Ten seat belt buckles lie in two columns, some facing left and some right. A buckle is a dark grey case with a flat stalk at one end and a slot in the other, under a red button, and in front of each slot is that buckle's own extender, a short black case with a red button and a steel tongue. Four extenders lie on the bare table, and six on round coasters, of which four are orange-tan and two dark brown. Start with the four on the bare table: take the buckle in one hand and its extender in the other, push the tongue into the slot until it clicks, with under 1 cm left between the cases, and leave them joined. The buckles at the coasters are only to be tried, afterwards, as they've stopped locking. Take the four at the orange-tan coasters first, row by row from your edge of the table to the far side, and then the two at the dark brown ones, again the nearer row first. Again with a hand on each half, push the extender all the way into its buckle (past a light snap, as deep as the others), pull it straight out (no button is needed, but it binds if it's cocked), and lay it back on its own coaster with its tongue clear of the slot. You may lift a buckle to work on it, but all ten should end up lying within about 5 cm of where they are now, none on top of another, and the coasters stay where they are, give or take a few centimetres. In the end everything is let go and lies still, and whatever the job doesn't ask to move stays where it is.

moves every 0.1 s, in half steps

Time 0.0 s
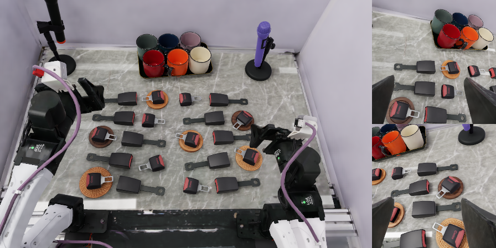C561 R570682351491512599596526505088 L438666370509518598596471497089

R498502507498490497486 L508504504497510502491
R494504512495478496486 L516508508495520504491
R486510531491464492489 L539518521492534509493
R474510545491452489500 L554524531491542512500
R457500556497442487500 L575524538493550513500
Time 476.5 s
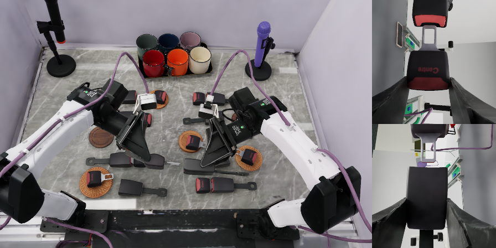C561 R517665313410508458502599516049 L487665315588508454501401483051

L499496498
R499496506504500505490 L500494497
R500496510505502506490 L499492496
R500500510506502505490 L502494499
R499502508507502502490 L503498500500500497490
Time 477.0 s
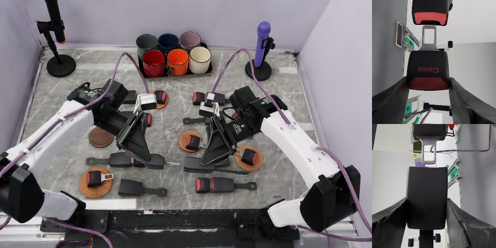C561 R517665315409508459501598518049 L487665315588508453501401484051

R495506509510500503490 L505502504504500499490
R493510511513500500490 L506506505509500498490
R491514515517500499490 L509510508513500500490
R489518516518500497490 L511516511517498502490
R490518513516500495490 L509516511514498505490
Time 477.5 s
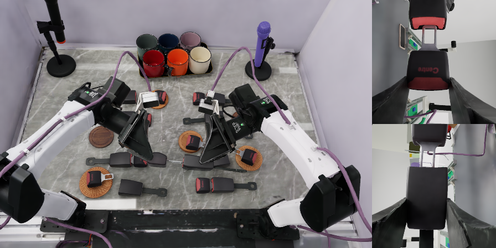C561 R516665316409508459498597524049 L489665317588508453498402479051

R488520514517500492490 L510520513515496506490
R488522517518502491490 L510524513517496509490
R488524517520502490490 L510526513517496509490
R485526517520502490490 L511528511519494511490
R485526517520502490490 L512530516520494513490
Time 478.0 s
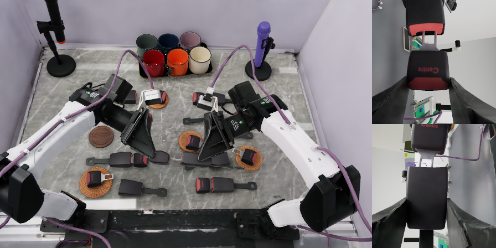C561 R515665318409508460496595529049 L490665318588508453495404473051

R487524513517502489490 L511528514517494512490
R489524511517502489490 L507526509514494512490
R492524509514502489490 L507526509513494513490
R492524509513504487490 L506526508511492514490
R493524508513504487490 L503526508509492515490
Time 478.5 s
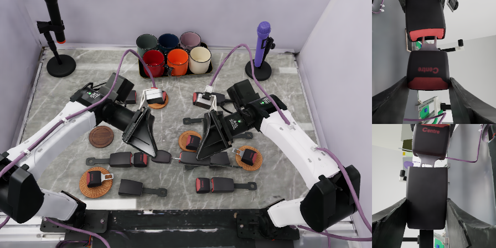C561 R514665319409508459494595532049 L491665318588508453493405470051

R493526508513504487490 L503526508509492515490
R493526508512504486490 L502528506509492515490
R495526506510504487490 L502528506509492515490
R496526508510504487490 L502526506508492514490
R498524507509504488490 L501524504507494512490
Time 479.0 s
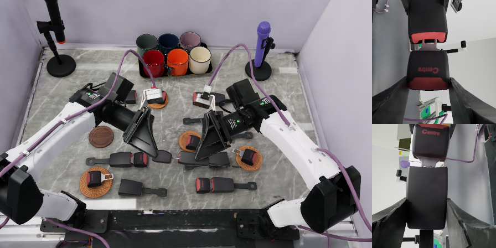C561 R514666319409511460497594534049 L491666319588512454496405469051

R498520507505504491490 L501520504506496511490
R499514506504502495490 L501514504505498506490
R500508503 L501508502
R500504500 L500504500
hold
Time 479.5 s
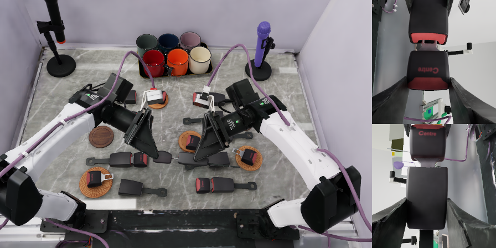C561 R513668320409516462501593537049 L491668319588516456500406466051

hold
hold
hold
hold
L502498503
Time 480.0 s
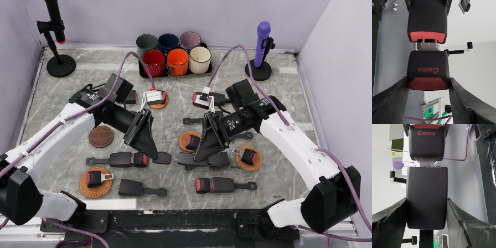C561 R513669320409516462501593537049 L491669319588516456500406466051

L502498503
R500496500 L501496502
R500496500 L501496502
R500496500 L500496500
R500496500 L500496500
R499494498 L502496499503500498490
R498494497 L504496499505502496490
R496494498502498503490 L507498499508502497490
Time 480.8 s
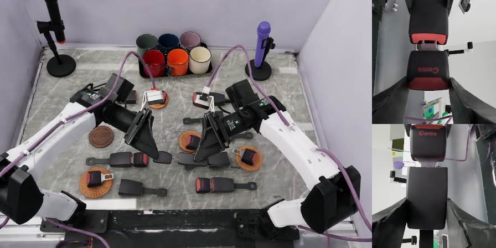C561 R513669320409516461500593537049 L492669319588516456500406466051

R496496501504498505490 L508498501508502497490
R494498505505498504490 L510498503509502495490
R492498506508498504490 L512500503512502496490
R489498509512496506490 L515500506514502495490
R487498510513496507490 L516500508515502493490
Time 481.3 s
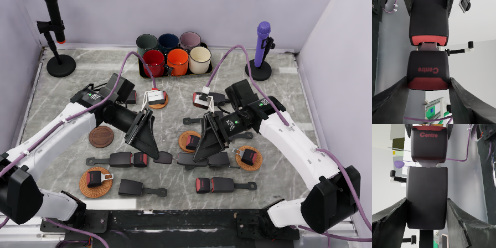C561 R513668320409515461499593537049 L492669319588516455499406465051

R486498511516496508490 L519502508517504492490
R484498512516496508490 L520502510519504493490
R484498512516496508490 L520502510519504493490
R484498512516496508490 L520502510518502494490
R484498512516496508490 L519502511519502493490
R484498512516496508490 L519502511519502493490
R484498512516496508490 L519502511519502493490
R484498512516496508490 L519502511519502493490
R484498512516496508490 L519502511519502493490
R484498512516496508490 L519502511519502493490
R484498512516496508490 L519502511519502493490
R484498512516496508490 L519502511519502493490
R483498513516496508490 L519502511519502493490
R484498512516496508490 L519502511519502493490
R484498512516496508490 L519502511519502493490
R481498515518496507490 L521502511521504491490
R479498516519496508490 L525504513524504492490
R478498517520496510490 L527504515525504490490
R476498518522494508490 L528504516527504489490
R475500520523494510490 L529504518527504489490
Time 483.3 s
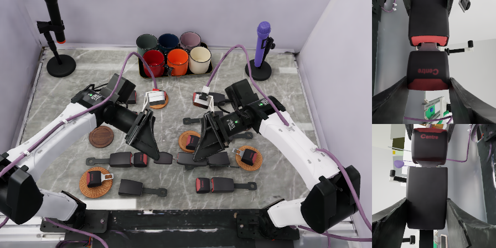C561 R513668320409514461498593537049 L492669319588516454499406465051

R473500518523494510490 L530504520529504488490
R475500517525496509490 L529504521527502489490
R479498516522498506490 L523502520525500490490
R480500513521496504490 L523502520525500490490
R481500512519496505490 L523502520525500490490
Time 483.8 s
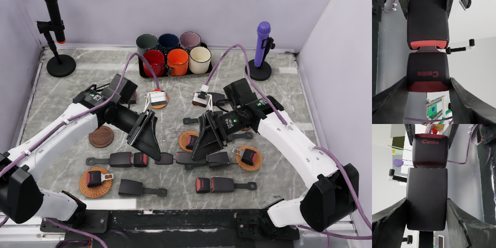C561 R512668321409513460496592539049 L493669318587516454498407464051

R481500512518496504490 L522502521525500490490
R481500512518498504490 L523502523525500490490
R481500512518498504490 L523502523525500490490
R481500512518498504490 L523502523525500490490
R483500511520496503490 L523502523525500490490
R483500511521496504490 L523502523525500490490
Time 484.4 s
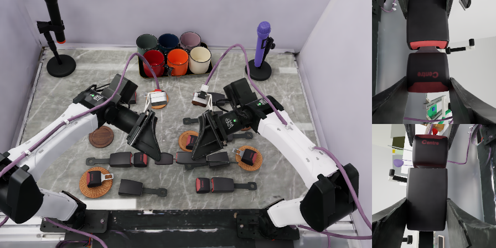C561 R512668321409513460496592539049 L493669318587516453498407464051

R483500511518496504490 L523502523525500490490
R483500511518498504490 L523502523525500490490
R483500511518498504490 L523502523525500490490
R489504506509498498490 L515502513516500495490
R496506501498500494490 L510504503509502498490
R502504499494502492490 L503502498503502500490
R505504496490504490490 L496500495495500504490
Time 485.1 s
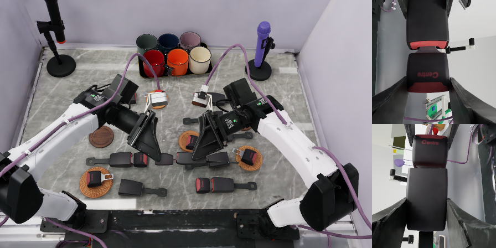C561 R512668321409513460496592538049 L493669318587516453498407464051

R509502495487504490490 L490498490489498506490
R514502495483506488490 L483496485483498508490
R517500489480506487490 L479494483479498509490
R519500488477506487490 L475492481475496510490
R520500490477508487490 L475492481476496508490
